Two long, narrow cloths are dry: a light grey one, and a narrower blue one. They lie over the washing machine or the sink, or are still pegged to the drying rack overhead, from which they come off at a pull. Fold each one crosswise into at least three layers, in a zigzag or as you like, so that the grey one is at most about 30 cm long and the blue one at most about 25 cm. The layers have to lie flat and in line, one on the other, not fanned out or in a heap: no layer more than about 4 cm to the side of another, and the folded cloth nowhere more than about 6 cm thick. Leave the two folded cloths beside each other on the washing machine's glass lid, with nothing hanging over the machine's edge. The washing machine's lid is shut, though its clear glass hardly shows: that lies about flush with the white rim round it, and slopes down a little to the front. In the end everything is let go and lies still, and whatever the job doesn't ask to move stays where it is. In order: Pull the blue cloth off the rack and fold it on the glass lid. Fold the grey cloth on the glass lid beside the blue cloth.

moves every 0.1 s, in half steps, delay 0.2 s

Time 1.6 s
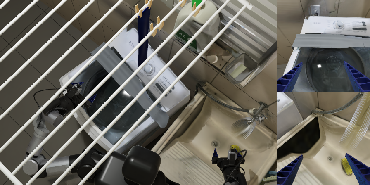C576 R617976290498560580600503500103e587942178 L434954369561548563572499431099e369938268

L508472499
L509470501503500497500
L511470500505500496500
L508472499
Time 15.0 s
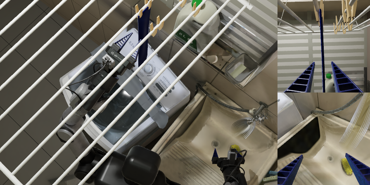C576 R617976290498560580600503500103e587942178 L498795377560463571577500436041e427874306

L507500510500500500492
L505500511
L507498510
L505498511
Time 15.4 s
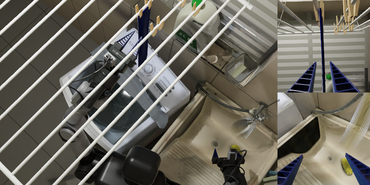C576 R617976290498560580600503500103e587942178 L500795378560463571577500436034e430874306

L507500510
L505500511
L507500510
L505498511
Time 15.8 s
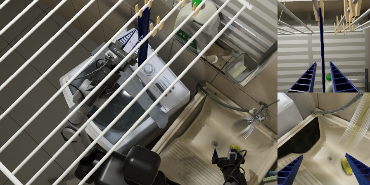C576 R617976290498560580600503500103e587942178 L501794380560463571577500436034e433873306

L505498511
L504500509
L504500509
L503502507498500501467
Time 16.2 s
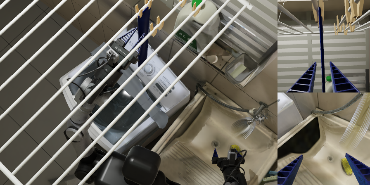C576 R617976290498560580600503500103e587942178 L502793381560463571577500436034e436873306

L502504506498500501467
L500504504498500501481
L503504501498500501494
L503504501500500500495
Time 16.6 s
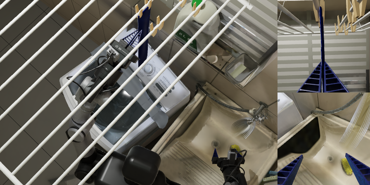C576 R617976290498560580600503500103e587942178 L502793382560463571577500436007e438873306

L503504501500500500495
L503504501
hold
hold
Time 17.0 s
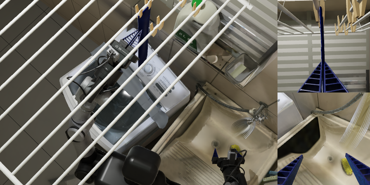C576 R617976290498560580600503500103e587942178 L502793382559462571577500436006e436873306

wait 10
L504514500
L506526498
L509536496
L512534502
L510528498492498497495
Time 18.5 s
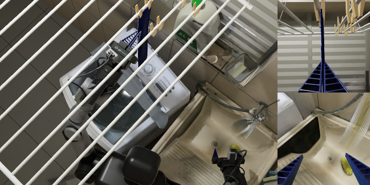C576 R617976290498560580600503500103e587942178 L502795381559462571576498435006e432874307

L507530497486498487496
L511534495486500488496
L508526488487500486496
L506518482485500480497
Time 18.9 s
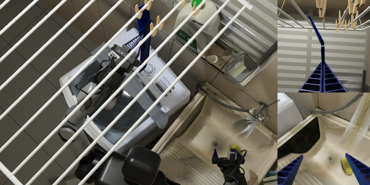C576 R617976290498560580600503500103e587942178 L504801380557464574576488436005e427875307

L508518484486500482497
L506520484486500482497
L505520485483500481497
L505518485486500482497
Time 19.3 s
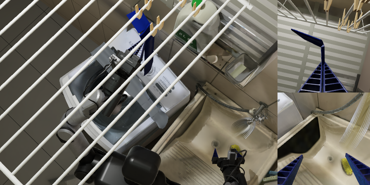C576 R617976290498560580600503500103e587942178 L506806377551465578573469439005e425875306

L502518484485498480497
L500522485483500479497
L501516487487500484497
L493516488493502490497
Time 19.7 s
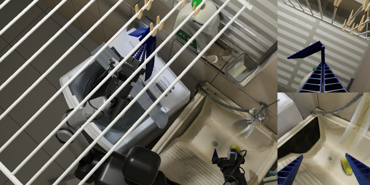C576 R617976290498560580600503500103e587942178 L506810375546468583567451444005e424874305

L487516486496502495497
L484520487497502497497
L487520484498504494497
L486520487498504494497
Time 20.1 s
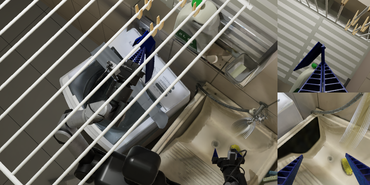C576 R617976290498560580600503500103e587942178 L505815373546470584564445446005e421875305

L489516489497504497497
L487514490
L480516489498502496497
L479516487498504496497
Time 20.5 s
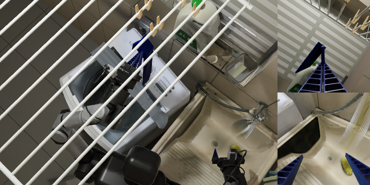C576 R617976290498560580600503500103e587942178 L502819371547471583561442446005e416877306

L480516489
L480518489498504496497
L480518489
L484512492499504498497
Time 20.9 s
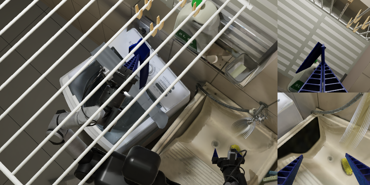C576 R617976290498560580600503500103e587942178 L498823369548471583559440445005e410880306

L485514491499504498497
L483516490498504496497
L481518491
L481518491497504499497
